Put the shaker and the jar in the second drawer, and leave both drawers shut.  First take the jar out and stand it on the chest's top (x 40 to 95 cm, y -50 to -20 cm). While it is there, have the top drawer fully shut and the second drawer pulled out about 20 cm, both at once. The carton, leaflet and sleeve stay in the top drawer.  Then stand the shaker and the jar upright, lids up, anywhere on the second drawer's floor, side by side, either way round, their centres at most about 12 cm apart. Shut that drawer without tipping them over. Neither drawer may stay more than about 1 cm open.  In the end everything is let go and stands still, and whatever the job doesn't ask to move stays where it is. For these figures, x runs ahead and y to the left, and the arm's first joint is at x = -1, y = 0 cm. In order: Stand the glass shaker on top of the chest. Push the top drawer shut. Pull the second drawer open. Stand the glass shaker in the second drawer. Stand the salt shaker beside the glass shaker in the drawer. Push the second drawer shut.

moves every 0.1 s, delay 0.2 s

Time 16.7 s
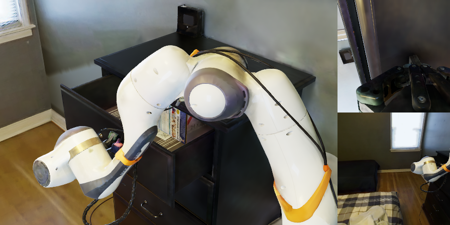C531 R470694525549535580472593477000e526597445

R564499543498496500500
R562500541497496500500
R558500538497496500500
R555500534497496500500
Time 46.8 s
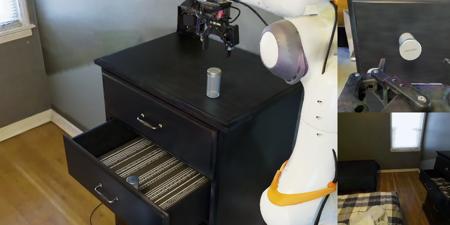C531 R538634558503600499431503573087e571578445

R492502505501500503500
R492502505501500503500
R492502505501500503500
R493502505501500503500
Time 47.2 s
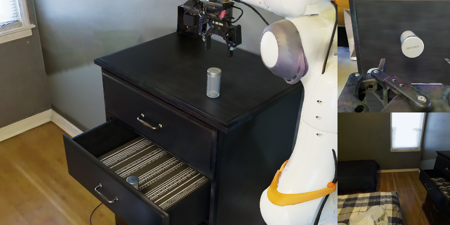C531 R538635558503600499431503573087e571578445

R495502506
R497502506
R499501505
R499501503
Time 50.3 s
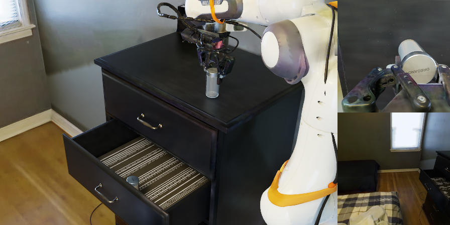C531 R536657558500600499431501572044e571577444

R500493501
R500486501
R500473501
R500461501
R500460500
R500464500
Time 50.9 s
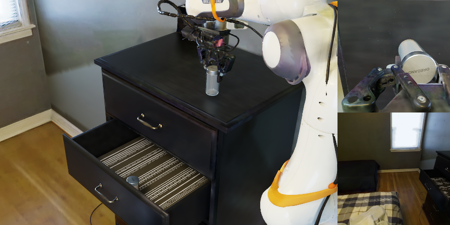C531 R536652558499600501431499572044e571577443

R500477500
R500488501
R500495501
R500498501
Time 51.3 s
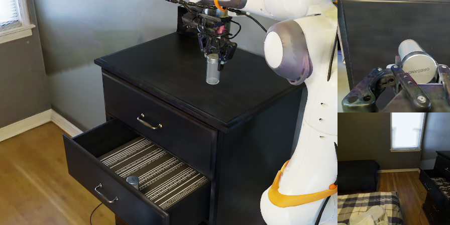C531 R535644558499600502431498572044e572577442

R500498501
R500498501
R500498502
R500499504
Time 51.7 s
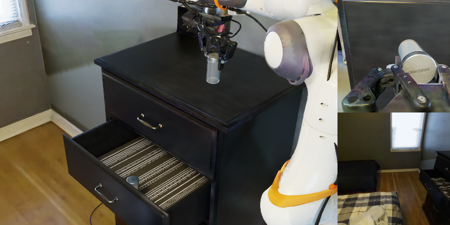C531 R536643558499600501431499572044e572577442

R500500504
R500501503
hold
hold
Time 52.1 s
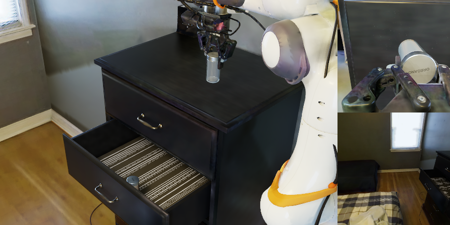C531 R535643559500600500431500572044e571577444

R501499499
R501499498
R502499498
R495499494
R488498490
R471496480
R457495471
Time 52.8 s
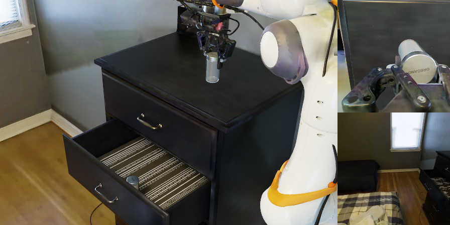C531 R534643559500600499431501572044e570577444

R443493462
R435493455
R433493452
R434494451
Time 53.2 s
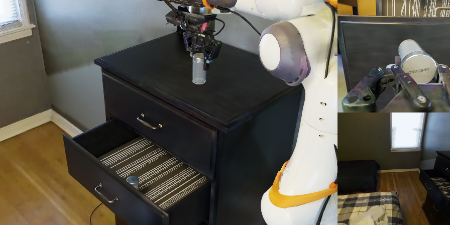C531 R518641551500600499431501572044e569577442

R436501452
R437507453
R445528459
R452546465
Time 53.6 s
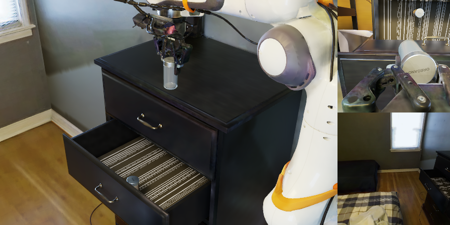C531 R496639536500600499430501572044e566577439

R468567479
R481582489
R492589496
R499591499
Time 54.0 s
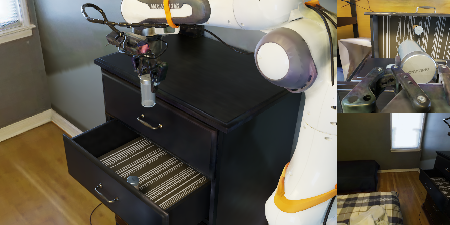C531 R483653527501600498431502572044e563577439

R501589498
R501588497503501501490
R500587497503500501490
R500587496503500501490
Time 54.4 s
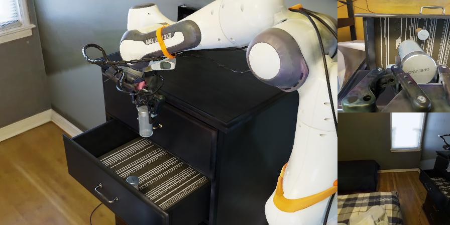C531 R482680527501600497431503572044e559579444

R499587497
R499587497
R500586498
R500586499
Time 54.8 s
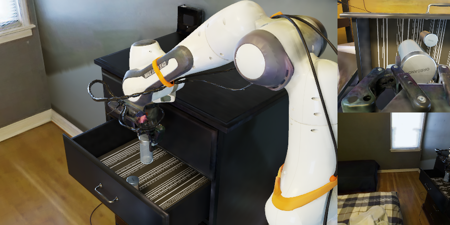C531 R482706526501600498431502572044e554583451

R501586500
R501587501
R501583501
R501579502
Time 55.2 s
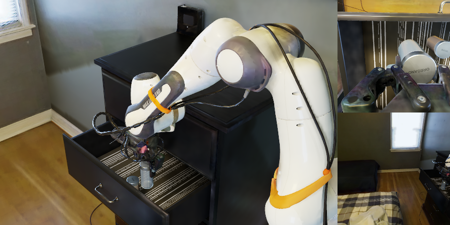C531 R482731525500600498431502572044e546592460

R500563503
R498549505
R497532507503500500490
R497522507503500500490
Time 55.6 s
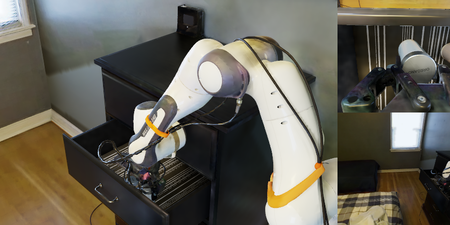C531 R483753524500600497431502572044e539601468

R498512506503500500490
R499506505503500500490
R500502504503500500490
R501502503503500500490
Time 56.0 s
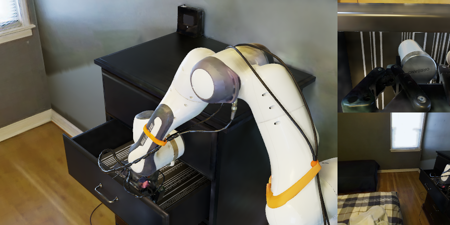C531 R482758525500600497431503573044e536606471

R502501503503500500490
R502501502503500500490
R502501501
R502501500
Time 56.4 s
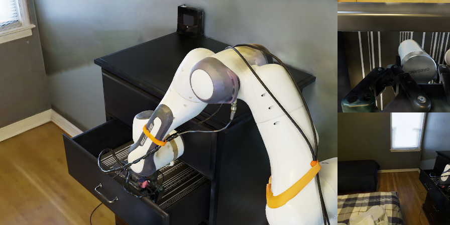C531 R482758526500600498431502573044e536606471

R503501498
R503501498
R503501497
R503501497
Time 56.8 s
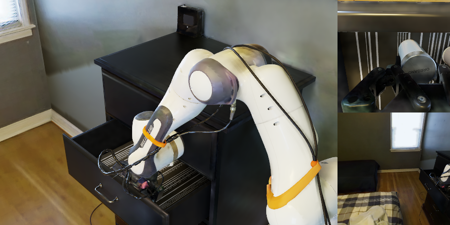C531 R481758526500600500431500573044e535606471

R503501497
R503501497
R503501497
R503501498
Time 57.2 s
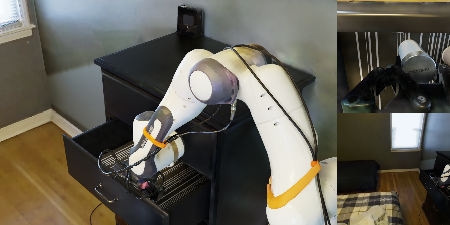C531 R481758526500600500431500573044e535606471

R503501498
R503501498
R502501498499500499531
R502501498500500499531
R501501499500500500531
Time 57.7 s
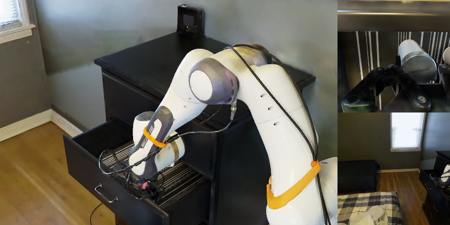C531 R482758526500600500431500573044e535606471

R498499501500500500523
R494496505501500501513
R493496506
R493496506
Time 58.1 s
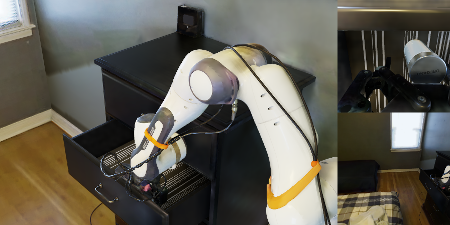C531 R484759524501600499431501573075e535606471

R494496505
R496498503
hold
hold
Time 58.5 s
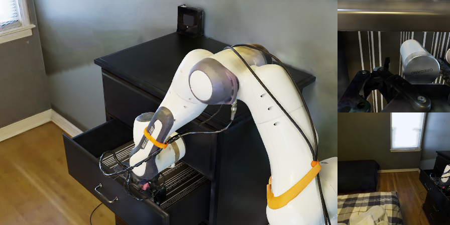C531 R482758526500600500431500573075e535606470

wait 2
R501494499
R501487499
R501470499
R501455499
R502437495
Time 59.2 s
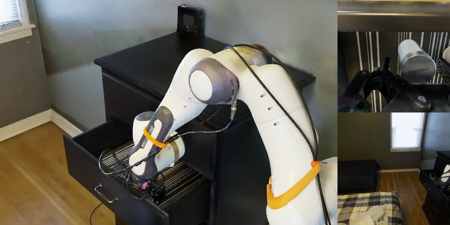C531 R481756526500600501431499573075e536604469

R503425491
R500425482
R497429476
R496447473
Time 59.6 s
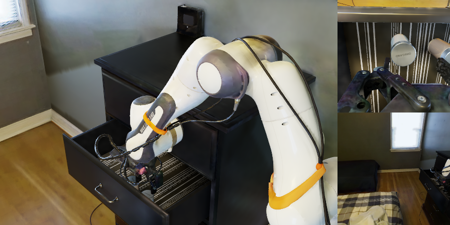C531 R479739528500600502431498573075e540597464

R497462474497500499500
R501480479497500500500
R504492485497500500500
R505498488497501500500
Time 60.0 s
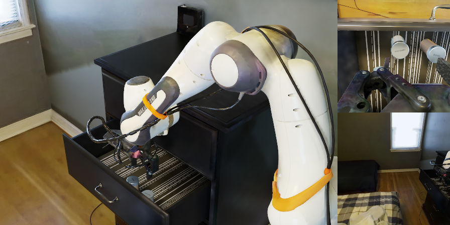C531 R476724524500600503431498572075e545590457

R505499490497501500500
R504499491497501500500
R504498491497501500500
R503498492
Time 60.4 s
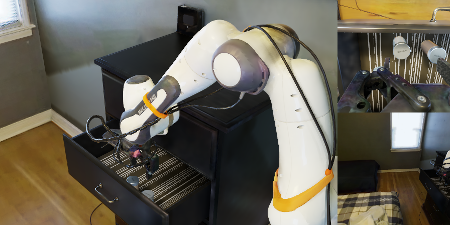C531 R477724523500600502431499572075e545589456

R502497494
R501497496
R501498498
hold
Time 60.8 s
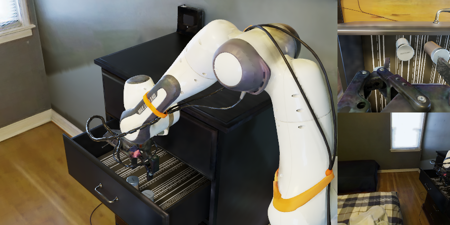C531 R477724521501600500432500573075e546588455

hold
hold
hold
hold
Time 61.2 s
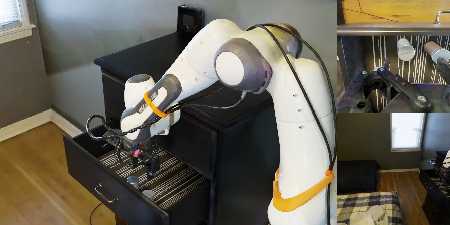C531 R478724521500600500432500573075e546588455

hold
hold
hold
hold
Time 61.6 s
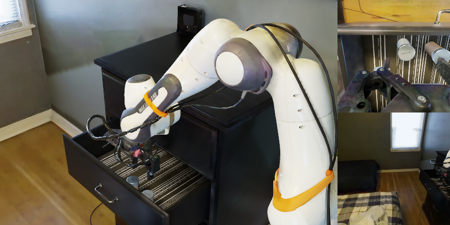C531 R478724521500600500431500573075e546588454

hold
R494501496503500497500
R488500490505500494500
R473500476512500487500
R461499466518500481500
R452504461525501475500
R448511462529501472500
R461534481532502471500
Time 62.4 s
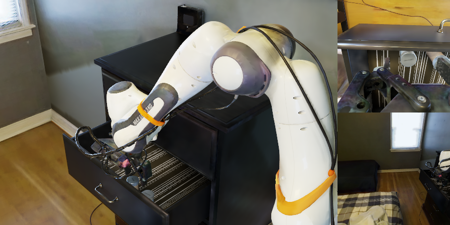C531 R470723509515598511430503571075e539590449

R473555499533502471500
R490564522530501475500
R501565536527501478500
R507544542520500486500
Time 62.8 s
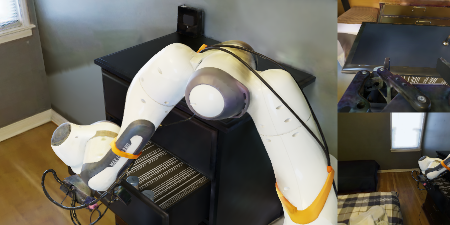C531 R463733499542583536431504572075e523600443

R509523542514500493500
R507505538509499498500
R507494533507499500500
R506493528506498501500
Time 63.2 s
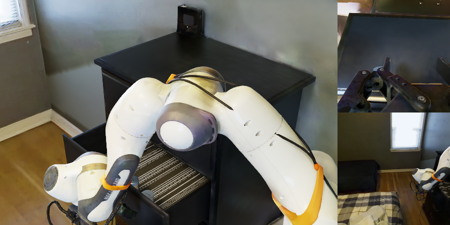C531 R469746507553572544432504573075e512612443

R507495524505497502500
R513496527504497501500
R521496533504497501500
R532496541504498501500
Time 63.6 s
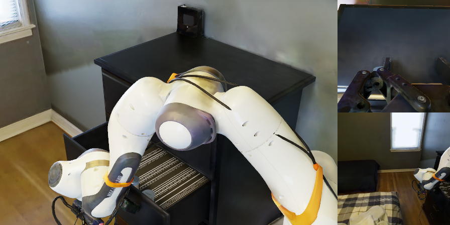C531 R470745511553572545433503574075e512612444

R539496547504498501500
R544495550503498501500
R546495550503497500500
R546495549502497500500
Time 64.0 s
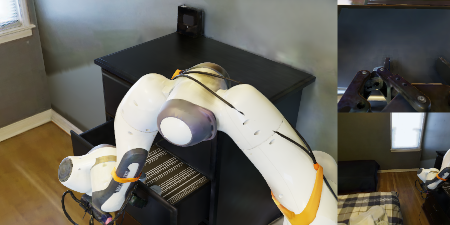C531 R478745520553571546433502574075e514611447

R545495547502497500500
R543495546502497501500
R542495545502496501500
R541495543502496501500
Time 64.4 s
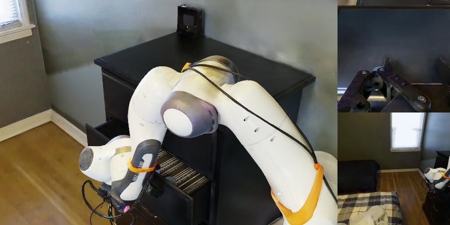C531 R491745532553571546433502575075e518609452

R540495542502496500500
R533495536502497500500
R527495530502497500500
R521495524502497500500
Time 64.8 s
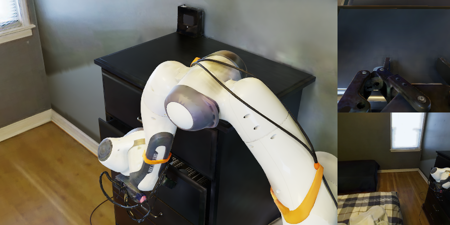C531 R502745543553571546433502574075e521608456

R517495520502497500500
R511495515502496500500
R508495512502496500500
R506495510502496500500
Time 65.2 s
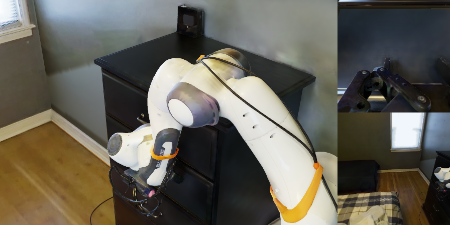C531 R506745547553571546433502575075e522608458

R505495510502497500500
R505495509502497500500
R505495509502497500500
R505495509502498500500
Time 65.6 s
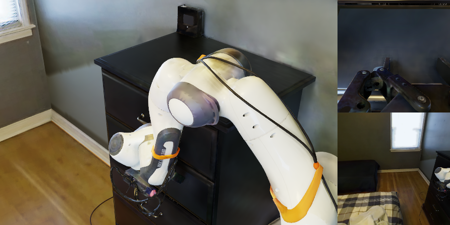C531 R506745547553571546433502574075e522608458

R505495508
R505495508
R505495508
R505495508
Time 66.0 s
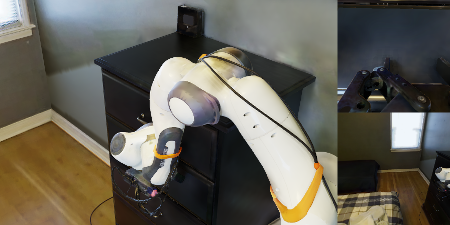C531 R506745548551572547431501573075e523608458

R505495508
R505495508
R505495508
R505495508
R505495508
R502492504
R498489501
R490481491
R482473481
R471465466502500499507
R461461453501499499507
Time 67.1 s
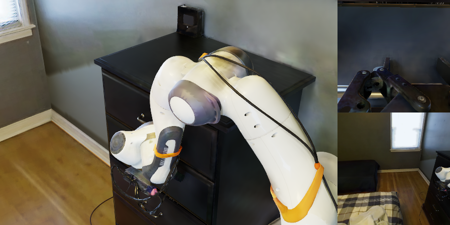C531 R505742548551571548432500573075e523606456

R459463447500500499509
R461466446
R471475455
R479483464498503501500
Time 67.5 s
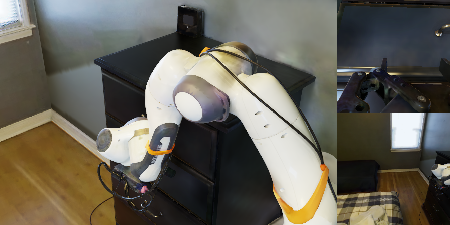C531 R495730538551569551429499571086e525600450

R488493474498503501500
R494498481498503500500
R496501484498502500500
R495503484498502500500
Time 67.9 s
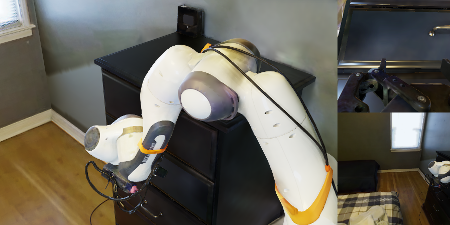C531 R491726533550570551430499571086e526597447

R494502484498502500500
R494502485
R494501487
R495500491
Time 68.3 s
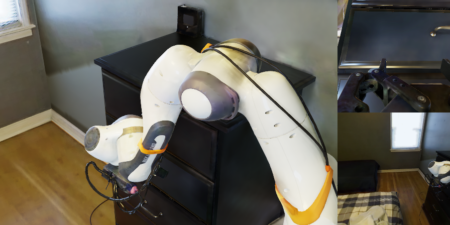C531 R491726532551570550430499572086e527597446

R497499496
hold
hold
R500500502
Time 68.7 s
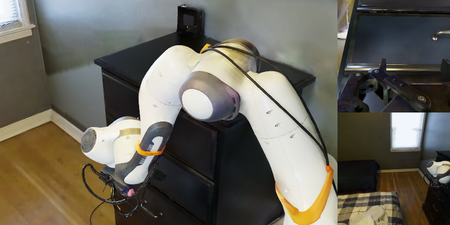C531 R490726529551571549431500572086e526597446

R500501502
R500501502
R500501502
R500501502
R500501502
R500501502
R499501502
R499501502
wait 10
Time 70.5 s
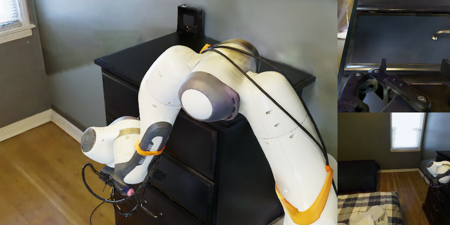C531 R490726529552570549431500572086e526597446

hold
hold
hold
hold
